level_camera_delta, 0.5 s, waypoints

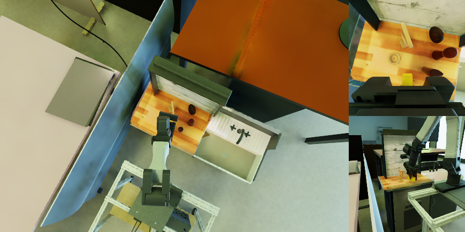R -44 1238 100, 10 92 38, 97 0 -25, 25. Camera 1287, 0 99 16, 100 0 0

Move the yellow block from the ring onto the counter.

R504523497504523498475
